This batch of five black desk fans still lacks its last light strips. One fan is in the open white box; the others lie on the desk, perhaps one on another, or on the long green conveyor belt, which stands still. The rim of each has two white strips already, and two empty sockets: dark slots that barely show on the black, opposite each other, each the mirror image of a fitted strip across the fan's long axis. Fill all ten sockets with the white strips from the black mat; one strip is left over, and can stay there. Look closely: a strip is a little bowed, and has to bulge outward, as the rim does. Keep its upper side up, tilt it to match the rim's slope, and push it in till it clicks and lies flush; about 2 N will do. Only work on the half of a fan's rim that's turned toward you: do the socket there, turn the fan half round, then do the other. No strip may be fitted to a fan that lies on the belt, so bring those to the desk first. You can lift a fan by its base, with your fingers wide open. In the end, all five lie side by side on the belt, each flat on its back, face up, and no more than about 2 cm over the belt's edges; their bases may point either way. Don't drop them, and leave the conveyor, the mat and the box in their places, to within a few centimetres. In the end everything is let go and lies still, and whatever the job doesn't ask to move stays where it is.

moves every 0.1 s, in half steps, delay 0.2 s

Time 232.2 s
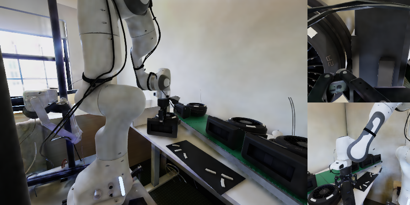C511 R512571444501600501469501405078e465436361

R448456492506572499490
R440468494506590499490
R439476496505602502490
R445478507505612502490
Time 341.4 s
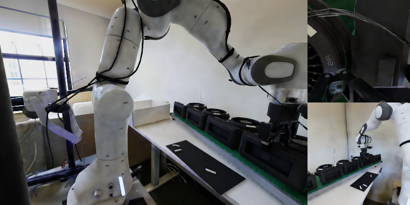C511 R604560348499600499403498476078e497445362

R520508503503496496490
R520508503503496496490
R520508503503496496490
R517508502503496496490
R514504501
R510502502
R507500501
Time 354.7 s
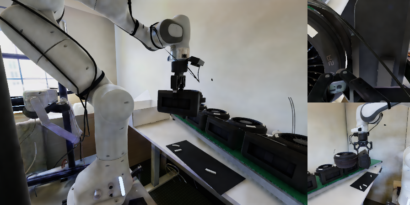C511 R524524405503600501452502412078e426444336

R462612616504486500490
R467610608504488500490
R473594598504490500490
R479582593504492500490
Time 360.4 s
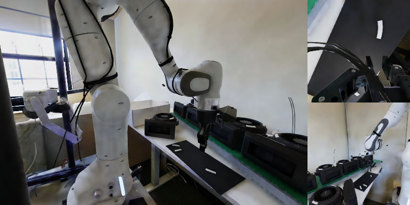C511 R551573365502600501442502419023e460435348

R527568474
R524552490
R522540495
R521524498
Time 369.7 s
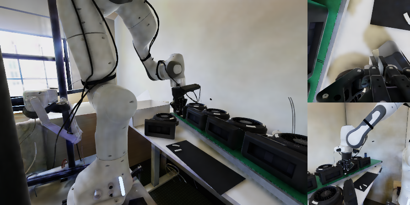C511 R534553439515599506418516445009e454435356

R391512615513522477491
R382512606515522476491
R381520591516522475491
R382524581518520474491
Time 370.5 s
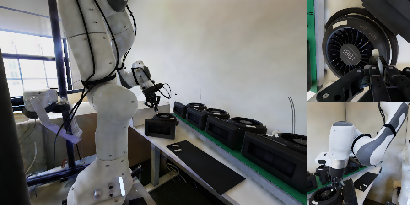C511 R499556465541590512415543468009e448436361

R501544522
R502538521
R501528522503496505491
R496518522502496504491
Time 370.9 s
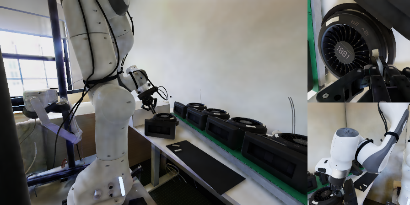C511 R499561466545588513416547472009e448437364

R494510523502496504491
R494506526
R494504526504496503492
R495504525504496503492
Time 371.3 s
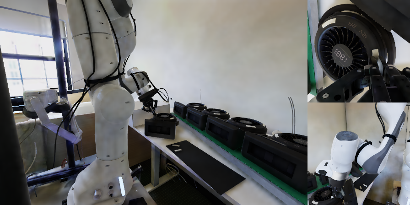C511 R499563466544589513416546472009e450437366

R496504522
R497504515
R498504510
R500502504
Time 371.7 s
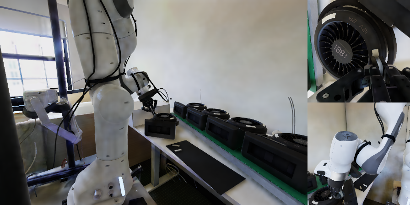C511 R498563468543589515416546471008e452437367

hold
hold
hold
hold
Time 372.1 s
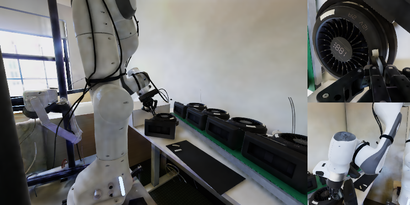C511 R498564469542589515415545471008e453437368

hold
hold
hold
hold
hold
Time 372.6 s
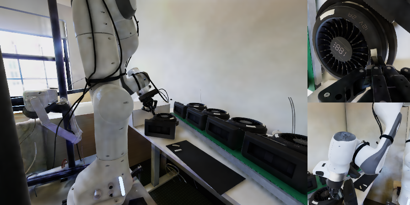C511 R498564469542589515415545471000e453437368

hold
R500500500
hold
hold
hold
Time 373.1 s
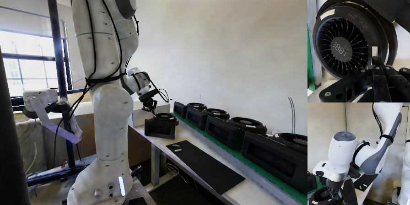C511 R498564469543589515416545471000e453437368

hold
R502502499
R503504501
R504506500
R506510499
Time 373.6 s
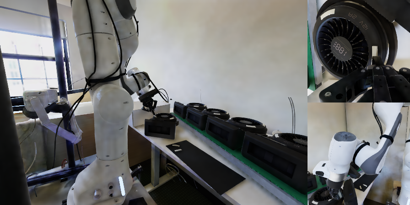C511 R498564469543589515416546471000e453437368

R506512499
R504514500
R501516502
R499516503
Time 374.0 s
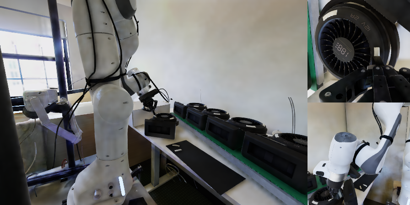C511 R499564469544588515416547471000e454437368

R499514503
R497512504
R497512504
R497512504
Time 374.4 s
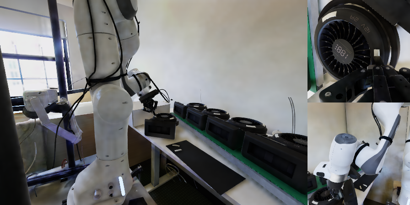C511 R500565469544588515416547471000e454437369

R497512504
R497510504
R497510504
R496508505
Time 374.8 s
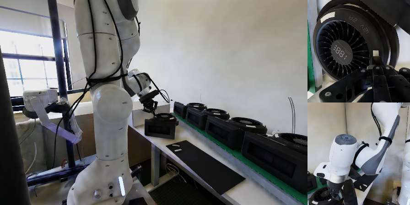C511 R500566468544589515416546471000e455437369

R496508505
R497508504
R497508504
R500510504
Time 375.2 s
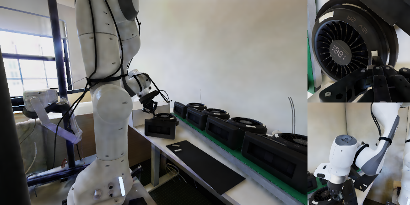C511 R499566468544589515416546471000e456437369

R500510504
R500508504
R500508504
R502506504
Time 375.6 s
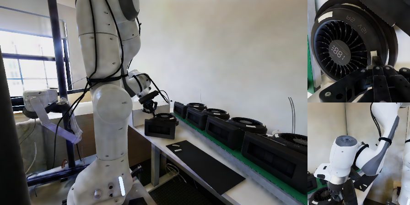C511 R499567468544589515416546471000e456437370

R502504504
R500504504
R500502504
hold
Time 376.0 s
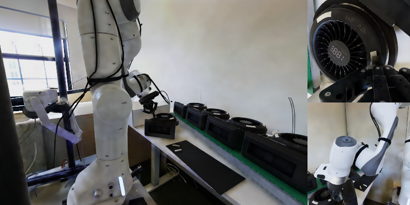C511 R499567468543589515416546471000e457437370

hold
hold
hold
hold
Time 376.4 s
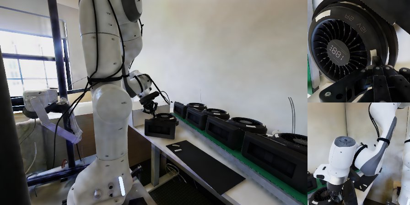C511 R499568469542589515415545471000e458437371

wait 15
R498502496
R498502496
R501502497
R501502497
R504504498
R504504498
R505506497
R505508497
R507510496
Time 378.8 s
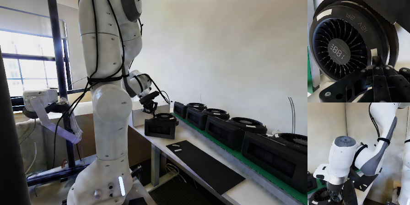C511 R499567469543589515416546471000e458437371

R509512495
R509514495
R509514495
R508514498
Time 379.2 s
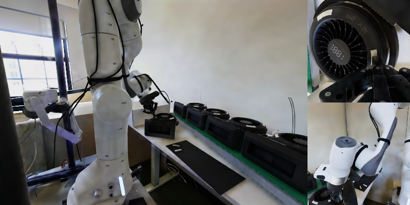C511 R499568469544589515417546470000e458437371

R509512500500504504500
R507512501501504506500
R507510501501504506500
R507510501501504506500
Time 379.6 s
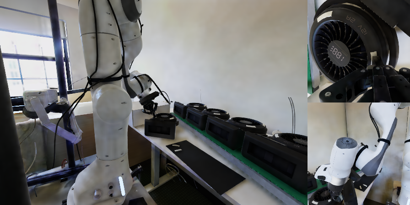C511 R500568468544588515417547470000e458437371

R507510501500504504500
R505510502
R505510502
R503506501
R499502498500500500500
R495488496
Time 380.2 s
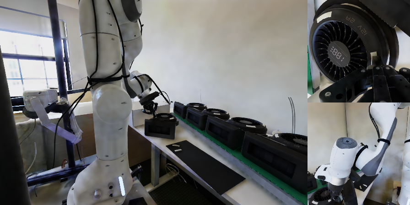C511 R500568468544588515417547471000e457437370

R490476494498498501500
R490456485493490504540
R492436477488480507540
R504430464480464509540
R507440462483464507540
R512446450477452512540
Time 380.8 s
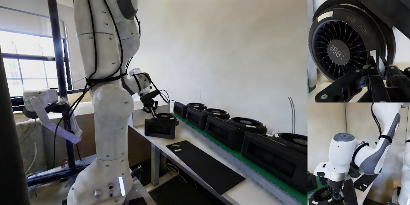C511 R499563467538592513416540462022e453436366

R515464440473444517540
R515474442475444520540
R518482436473436526535
R508488448480446522525
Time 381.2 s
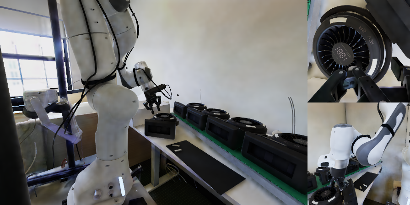C511 R504557460529595509426529439060e450436359

R510496438479436529516
R509500427479424534507
R507508428482426534500
R506514435487434532500
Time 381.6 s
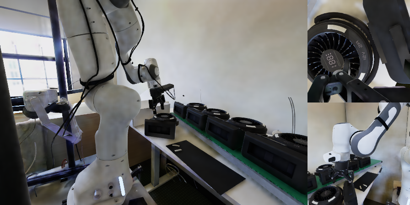C511 R508557450515599504445511417085e452435355

R494522460494454523500
R487528480498468517500
R479524495499482512500
R480516504500488509500
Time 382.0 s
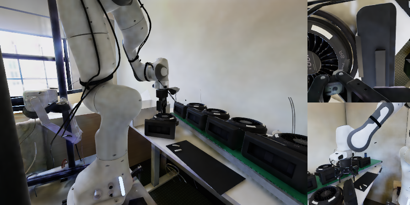C511 R511559441503600500468501405086e455435354

R484508508502492508500
R487504509504494507500
R489500508503496505500
R489500508503496505500
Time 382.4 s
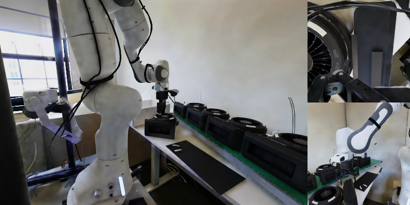C511 R510561440502600498471499404086e456435354

R490500507
R494500506
R497500504
hold
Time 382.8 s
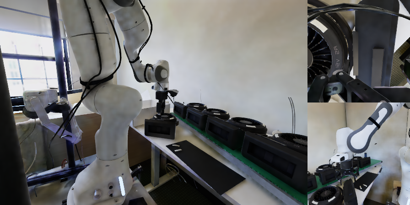C511 R509561441500600499473499404086e456435354

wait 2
R501512502
R502524504502502499500
R500540504
R500550504
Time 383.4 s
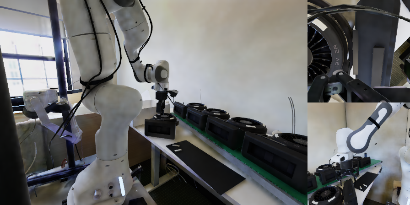C511 R509562441499600499473499404086e457435355

R498552501
R498548501
R498536501
R499528498
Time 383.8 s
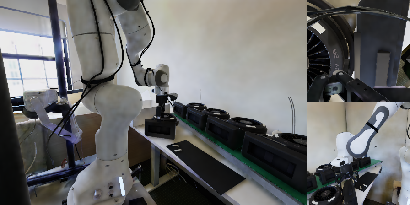C511 R509569442499600500473499404086e460435359

R499522498
R499518498
R499516498
R498514496
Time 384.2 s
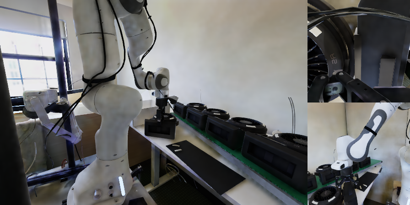C511 R509573442499600500473499404086e462436362

R498510496
R498506496
R498504496
hold
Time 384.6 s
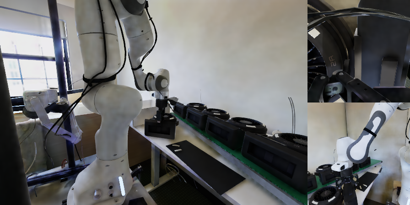C511 R509574442498600500473499404086e462436363

hold
hold
hold
hold
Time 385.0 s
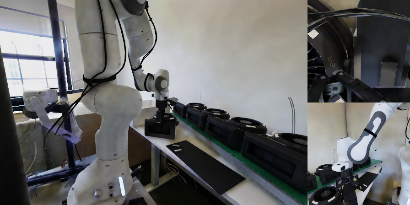C511 R509575442499600500472500404086e462436363

R500496500
R502496499
R502496499
R504496498
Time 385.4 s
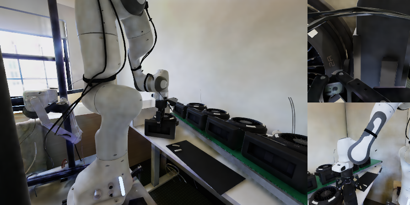C511 R508575442499600500472500404086e462436363

R504496498
R501498497
hold
hold
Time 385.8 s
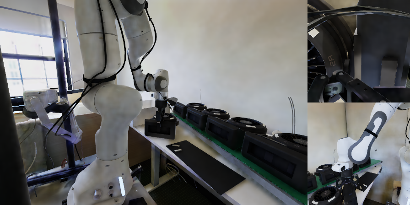C511 R509574442500600501472501404086e462436363

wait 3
R502500499500500500479
R502500499500500500479
R502500499500500500482
R503500505502500499487
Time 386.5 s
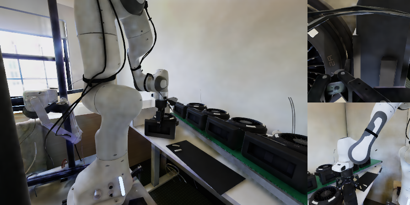C511 R508574441500600500472500404078e462436363

R503500505502500499487
R503500505502500499487
R503500505
R503500505
R503500505
R503500505
R506488511
R508474514505500497490
R508456519507502496490
R508440519509506495490
R496434518507520496490
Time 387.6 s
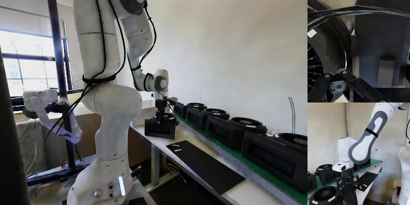C511 R509574442500600501472501404078e461436362

R484434513506532499490
R464446513503554501490
R450456513502572504490
R442468522503590505490
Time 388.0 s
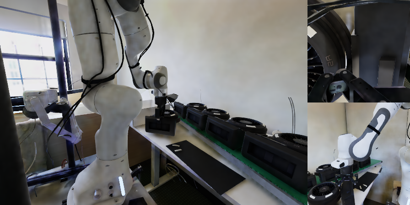C511 R508568444503600504459505409078e458435359

R437474527503602505490
R443478537504610507490
R449478545504614507490
R465476557504616507490
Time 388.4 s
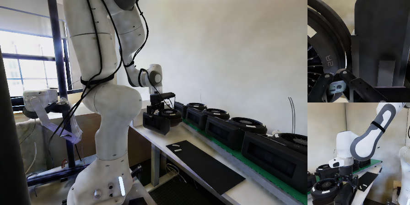C511 R499567448504600503421505439078e455435358

R476476570502618508490
R490478578502618508490
R500482584500618509490
R515486583498618510490
